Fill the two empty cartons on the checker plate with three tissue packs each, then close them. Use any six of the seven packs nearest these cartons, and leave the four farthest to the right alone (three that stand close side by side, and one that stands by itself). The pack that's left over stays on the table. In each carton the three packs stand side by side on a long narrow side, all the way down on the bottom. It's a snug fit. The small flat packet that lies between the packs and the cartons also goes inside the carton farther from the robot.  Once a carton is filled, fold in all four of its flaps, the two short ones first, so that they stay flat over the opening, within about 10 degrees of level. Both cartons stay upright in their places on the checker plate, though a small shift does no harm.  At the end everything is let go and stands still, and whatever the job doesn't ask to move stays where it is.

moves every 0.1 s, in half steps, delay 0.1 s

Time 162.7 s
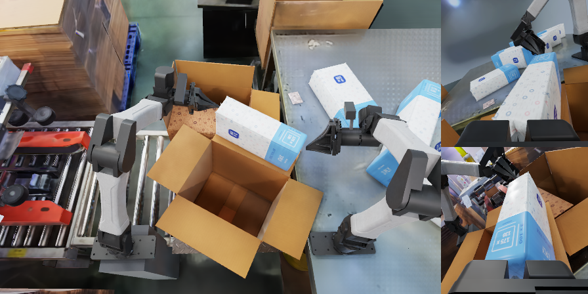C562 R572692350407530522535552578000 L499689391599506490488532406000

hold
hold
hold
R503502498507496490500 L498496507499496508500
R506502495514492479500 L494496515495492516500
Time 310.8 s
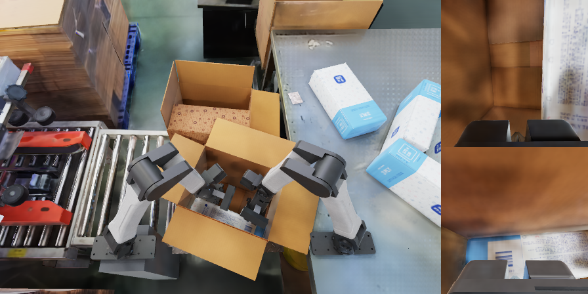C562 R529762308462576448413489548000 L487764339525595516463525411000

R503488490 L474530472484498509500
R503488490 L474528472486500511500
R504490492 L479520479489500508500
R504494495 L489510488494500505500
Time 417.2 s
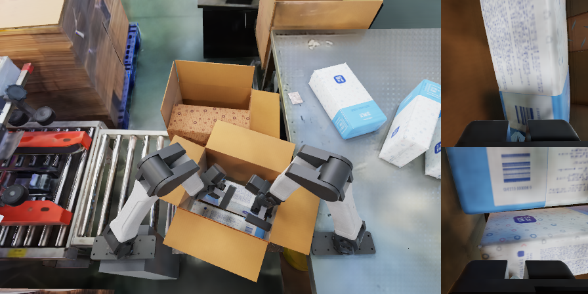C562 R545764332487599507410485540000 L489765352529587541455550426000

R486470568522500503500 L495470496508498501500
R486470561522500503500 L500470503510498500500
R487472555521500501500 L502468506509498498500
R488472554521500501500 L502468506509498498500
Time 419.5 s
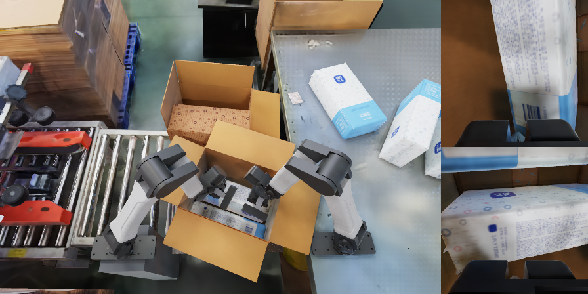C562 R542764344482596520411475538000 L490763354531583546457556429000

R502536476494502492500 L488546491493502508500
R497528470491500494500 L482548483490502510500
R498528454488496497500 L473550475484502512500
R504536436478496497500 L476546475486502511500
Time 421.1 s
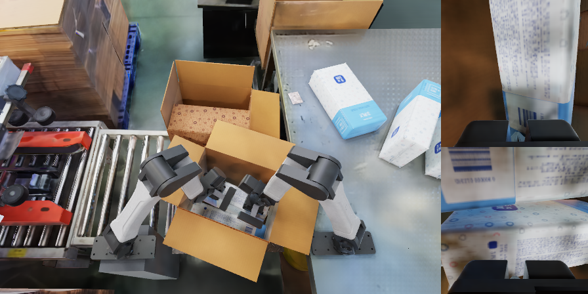C562 R537766338481597516411476538000 L489765353530584545457554428000

R534512489486498488500 L486516495495500506500
R542510493485498486500 L492504503499500506500
R537510489486498488500 L494504502
R523480490490498493500 L499484506501500502500
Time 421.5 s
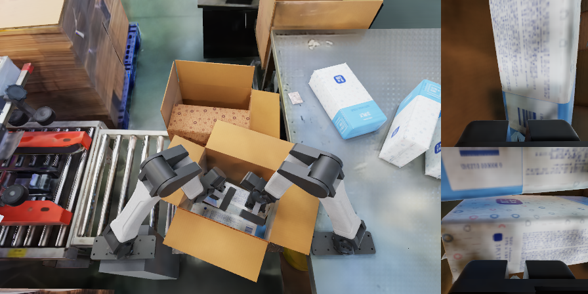C562 R540766340483597515410479539000 L489765353530584545457554428000

R510450490493498498500 L502462509
R504452489492498499500 L502464509
R509474486490498497500 L502468509
R522508473487498492500 L499482508
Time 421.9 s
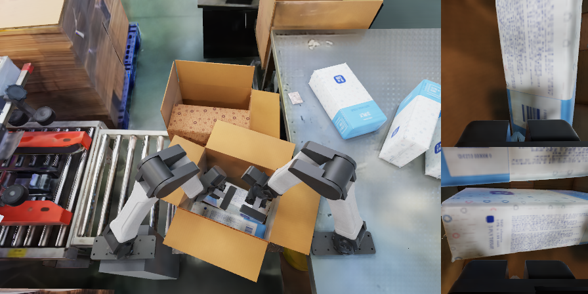C562 R538758343481596518411475538000 L490762353530584546457555428000

R527522467484498489500 L495492504
R526522468486498491500 L496492505
R524520469486498491500 L499490506
R521520471488498491500 L500490507
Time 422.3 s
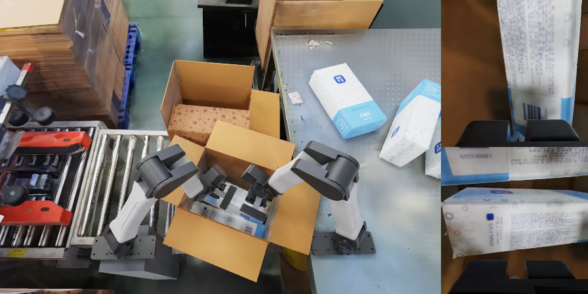C562 R539758342481597516411476538000 L490762353529584545456554428000

R519516478491500492500 L503488508
R515514484494500495500 L506490508
R512512489 L505494506
R507510492 L504496505
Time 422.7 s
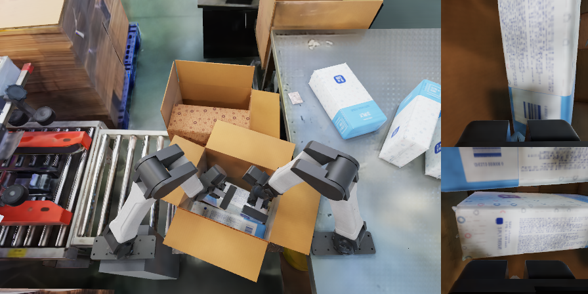C562 R541759340484598512410480539000 L490761353529584545456554428000

R503506498 L504496505
L504498505
L504498505
L502498503
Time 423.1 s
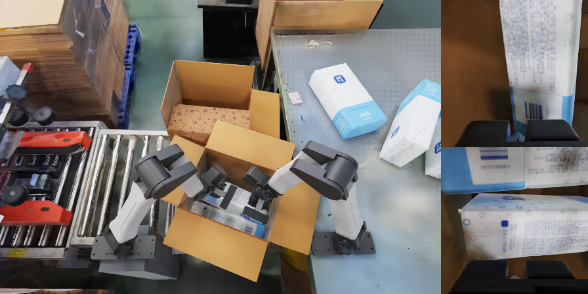C562 R542760339485598511410482539000 L490761353529584545456554428000

hold
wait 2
R487502477 L515500526505500496500
R477504453501500504500 L530498553507498492500
R472506443 L536500563507498492500
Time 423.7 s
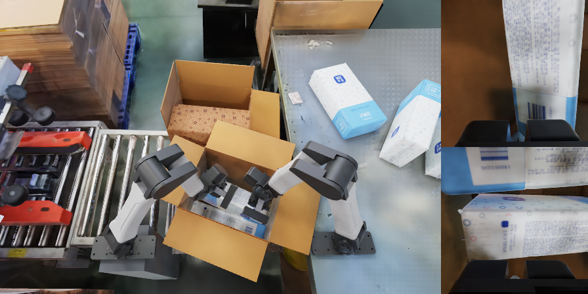C562 R542760337485598511409482538000 L492760355531583547457556429000

R478514461502502506500 L516532541
R483520490503506508500 L488572504494500505500
R488522507503508508500 L470598477487502512500
R490520507504508505500 L467596477488502511500
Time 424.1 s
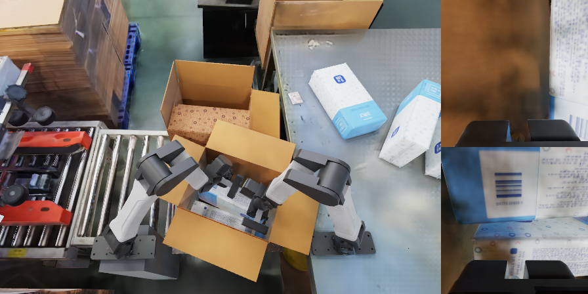C562 R540763329486599508408484536000 L497759363533579551460561431000

R495514504501506504500 L472560489492502503500
R500514497500506503500 L476532501
R508516491496506501500 L475532484494500499500
R515520484492504496500 L467546457486502505500
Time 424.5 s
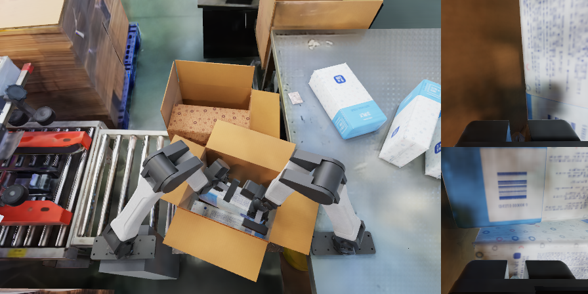C562 R541765329487599508408485537000 L493765362529582549458557430000

R514518482492504496500 L461560432478504511500
R513516480490504497500 L454570422471502515500
R510516477490504497500 L459562423474502512500
R511516474488504497500 L458558419476502511500
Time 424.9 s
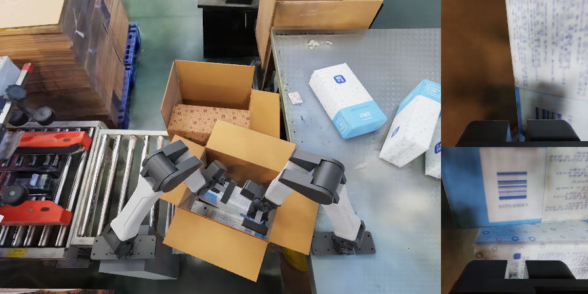C562 R541766329487599508408485537000 L489767360527584547457555428000

R509516473488504497500 L456558408473502511500
R509514473486504498500 L451558399470502513500
R509514473486504498500 L449560390465500514500
R508514471485504496500 L447560384461500515500
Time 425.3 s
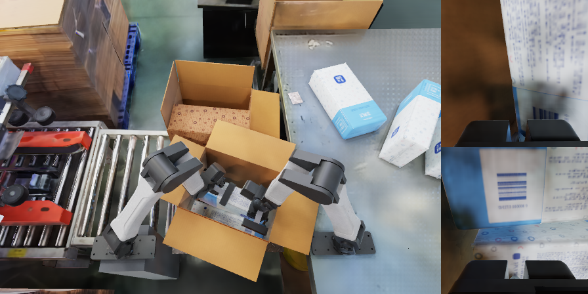C562 R541766329487599507408485537000 L488767359527583549456556429000

R510514470483504498500 L448558381460500513500
R508514471483504498500 L448558379455502514500
R507512470483504498500 L449556380455502514500
R509512468482504496500 L449556380455502514500
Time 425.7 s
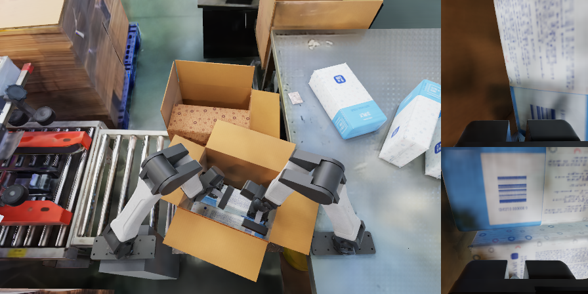C562 R541766328486599506408485537000 L486767354526584547457554428000

R511514472485504496500 L453558392456504515500
R511514474485504496500 L457560407461504515500
R510512477488504497500 L474546437469504509500
R509510478489504498500 L494532462478504501500
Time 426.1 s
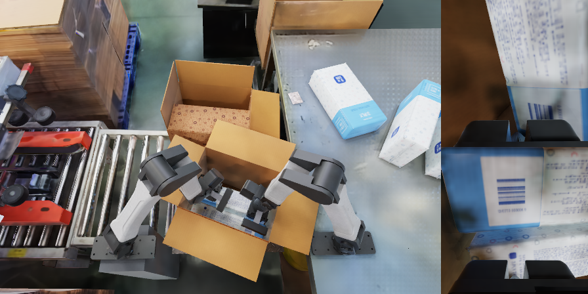C562 R540766328486599505408485537000 L485767351524586545456551426000

R507508480490504497500 L506522481485504496500
R508506481490504497500 L513518490488504494500
R503498488493504500500 L515512496486504495500
R498490494496504501500 L515508504486504498500
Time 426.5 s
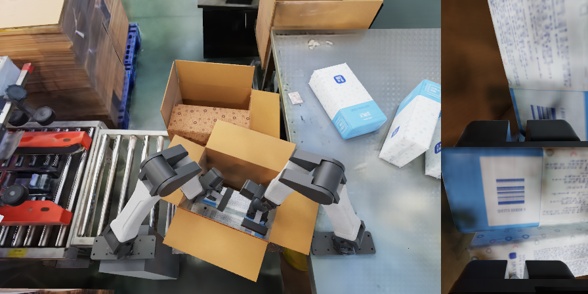C562 R540766328486599505408485537000 L486767352525586544456551426000

R494472495497504502500 L512480506490502497500
R488454497496504505500 L508450507494500495500
R490456497496504505500 L503456498495500496500
R487464500499504506500 L502476493495502496500
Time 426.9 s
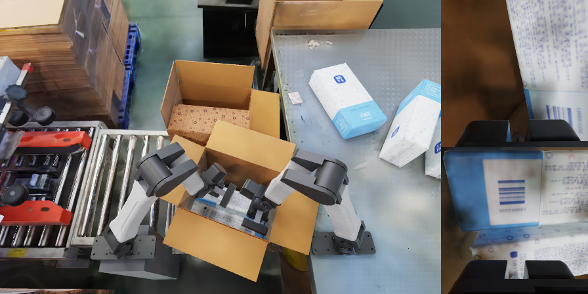C562 R540764328486599504408486538000 L489761355527586544457552426000

R488474501501504504500 L492510483490502500500
R491480502 L483526478486502505500
R490480503501504504500 L486524478488502504500
R486480505502504506500 L488524481490502503500
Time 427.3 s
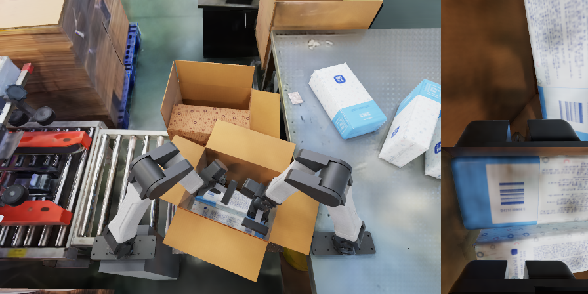C562 R541762327487599503409487538000 L490758355528585545458553426000

R485480506502502506500 L491520484491502502500
R486486505502502506500 L490518487493500500500
R491494502 L489516488494500502500
R496498501 L490516490
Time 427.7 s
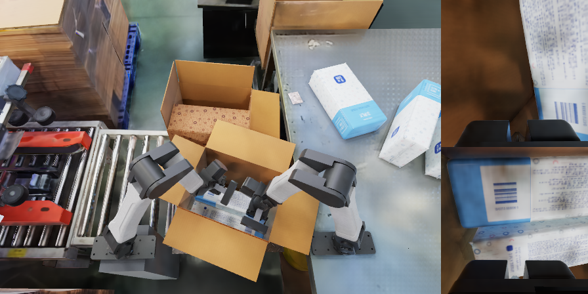C562 R539760328485599504409484539000 L490758355529586543458551426000

R496500501 L491512492
R496500501 L494510495
R496500501 L495508496
R496500501 L496506498
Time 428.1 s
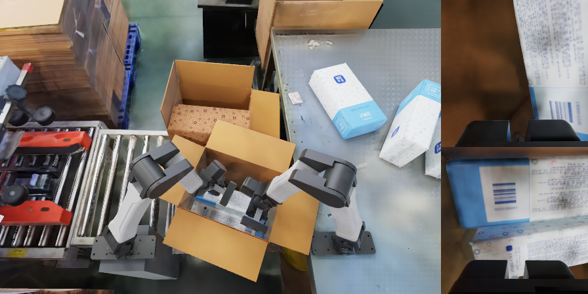C562 R539760328484599504410484540000 L489760354528587541457550425000

R496500501
R496500501
R497500502
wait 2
R503500533510502503500 L500500480
R507500562520504503500 L498502461502500496500
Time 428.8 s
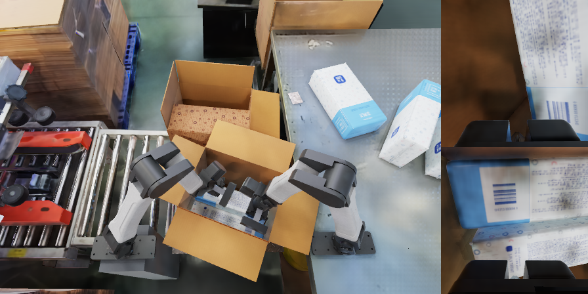C562 R539760327484599504409484539000 L488760353528587541457549424000

R509500588528504504500 L499502446504500495500
R510520576524502502500 L513504465506500491500
R509540551519498498500 L531502494510500487500
R511554524511496494500 L534500519512498486500
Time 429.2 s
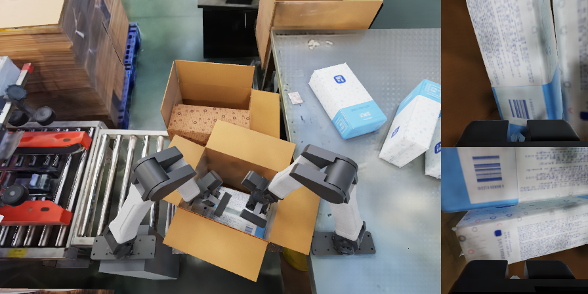C562 R539760335481598511412478541000 L483765343525590536454543423000

R516554511507498492500 L529506518512498489500
R509538506507498492500 L516512505504498492500
R501524504508500494500 L507522492498498497500
R498522487499496496500 L495530476490500503500
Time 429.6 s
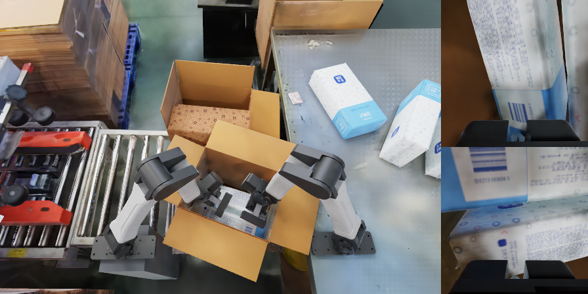C562 R540766336484598513411480541000 L484766345526588539455547424000

R494524472494494499500 L485538464484500505500
R491526459485492504500 L485536464482500506500
R488530444478490504500 L485536464482500506500
R484528436474490505500 L484536462482500506500
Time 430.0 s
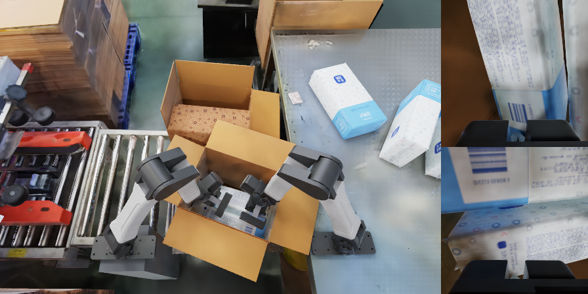C562 R540766336484598514411480540000 L484766345525588539455547424000

R481528432472490506500 L484534459482500506500
R479526426468490507500 L484534459482500506500
R478526421465490507500 L484534459482500506500
R477524420460488507500 L485534461481500504500
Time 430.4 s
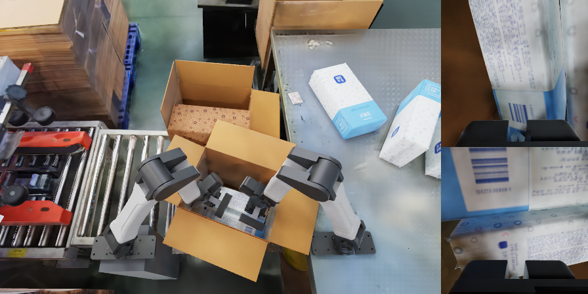C562 R539766334485598512410481540000 L484766344525589539455546424000

R476522415457488510500 L485534461481500504500
R475520414453488511500 L488532461481502504500
R474520409451486512500 L488532461481502504500
R476520415454486512500 L489532463481502504500
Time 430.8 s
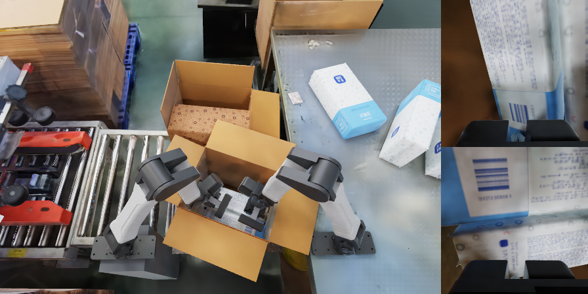C562 R539766332486599508410484540000 L483766344524589539455546424000

R479522423460488513500 L491532462481502504500
R489516456472490509500 L496526468484502502500
R498510481482492506500 L499522473486502501500
R498508487484492505500 L498520474486502501500
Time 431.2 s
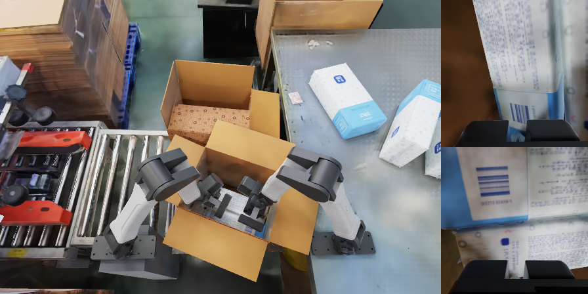C562 R538767331485599505410485541000 L483766344524589540455546424000

R508506494484492502500 L506508485492502499500
R514504499486494501500 L512496493496502495500
R513502498487494500500 L514494495
R511474502491496502500 L519474498498502494500
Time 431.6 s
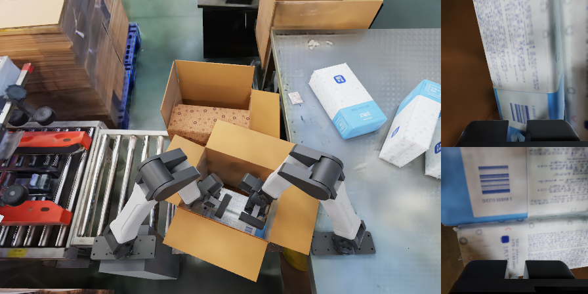C562 R538767332484599501410485541000 L483766344524589540455546424000

R508446504496496501500 L523456500500502493500
R508450504 L523458500500502493500
R510470503 L522462503501502492500
R520498497496498495500 L521470504501500492500
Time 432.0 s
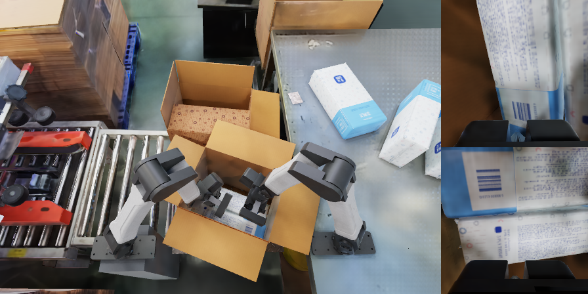C562 R537760333480598500410482540000 L484764344524589539455546423000

R527508492494498492500 L518474501502500493500
R524508495495498494500 L518474504502500493500
R522508496496498495500 L521472504504500492500
R518506497 L518476507504500492500
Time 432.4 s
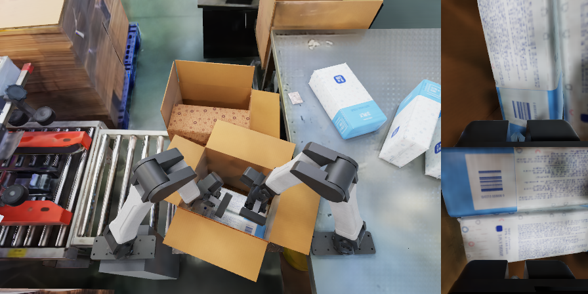C562 R537759333481598499410483540000 L484763343525589538455545423000

R514506495 L514484505502500493500
R512506493 L506494501
R508506494
R505504496
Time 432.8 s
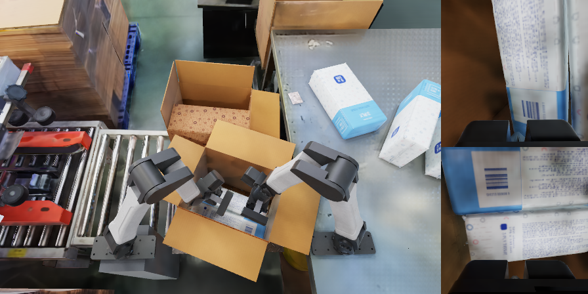C562 R539760333482598498409485539000 L485761344527588539457548423000

hold
L504498502
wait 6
R491502484 L517498530508500497500
R483506465504500502500 L532498556512500493500
R478506454 L545496576517502492500
R479516466505502504500 L536520563514502495500
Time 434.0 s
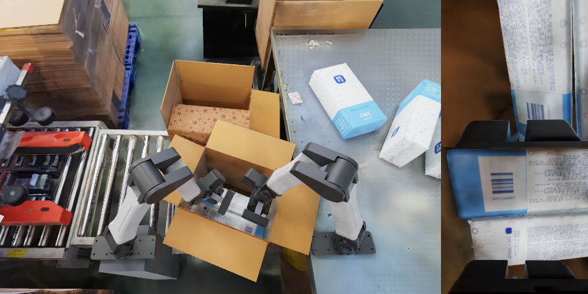C562 R540761328484599496409486538000 L490759349531585542459552425000

R480522493506506505500 L509548538508502501500
R486526508506508505500 L483570510502502509500
R493526508504506502500 L473574498497504512500
R501522502502506499500 L474546505500502507500
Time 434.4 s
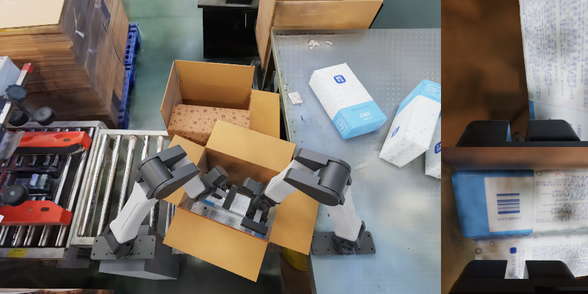C562 R538764325483599496408486538000 L491764351531585543459553426000

R508520497500504497500 L476522511
R514520489498504494500 L471524495499502506500
R522522483494504492500 L461538469491504512500
R522520483494504492500 L453550448480506517500
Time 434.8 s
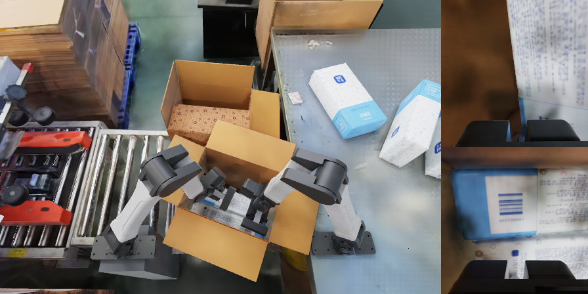C562 R539765325484599496408487538000 L489766351530585543459552425000

R521520481492504493500 L444560432473506523500
R520520480491504492500 L439558426470504523500
R519518478490504493500 L436556416468504524500
R519518476488504494500 L432554411467504525500
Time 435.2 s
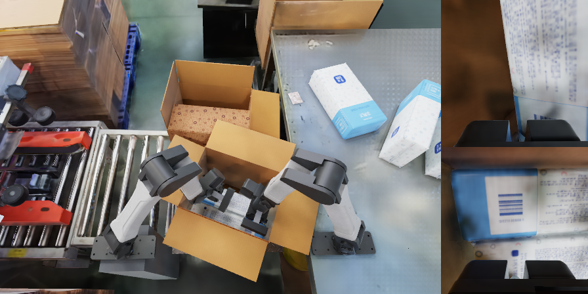C562 R539765325484599496408486538000 L488767350530586542459551425000

R518518474487504492500 L436550408465504524500
R519518476488504491500 L438552419468504524500
R521518479491504492500 L442554431470504523500
R518514481491504492500 L460540457478502517500
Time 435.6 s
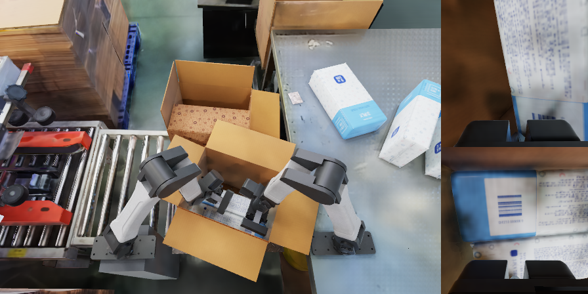C562 R538766324483598495409486538000 L487767348529586541458550425000

R518512484492504493500 L474530479485502514500
R516510485492504493500 L485520496492502509500
R515510486492504493500 L492516506493502508500
R508502491496504495500 L496510511493502508500
R500492497499504498500 L497506520492502509500
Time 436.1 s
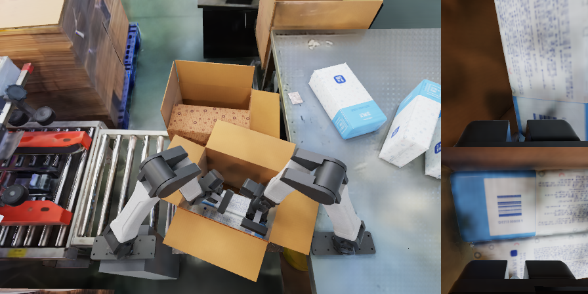C562 R538766324483598495409486538000 L487767349529587541458550424000

R497474500 L499476521495502506500
R494456502501504502500 L500446523500502503500
R494458502 L499450516
R490466503 L500470513
